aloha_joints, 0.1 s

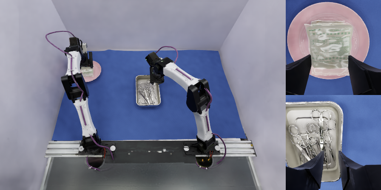R joints 35 125 112 -57 13 31, 403 -46 91, 39 1 -92, 3 -100 0, 33. L joints 14 140 133 -54 4 6, 542 436 75, 47 5 -88, 12 -99 0, 73. Camera -176 54 952, 49 -2 -87, 0 -100 2
[0.251, 2.448, 2.329, -0.951, 0.073, 0.108, 0.85, 0.614, 2.184, 1.957, -0.996, 0.226, 0.538, 0.38]

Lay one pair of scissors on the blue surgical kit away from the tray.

[0.263, 2.466, 2.405, -1.006, 0.089, 0.126, 0.36, 0.614, 2.184, 1.957, -0.996, 0.226, 0.538, 0.37]
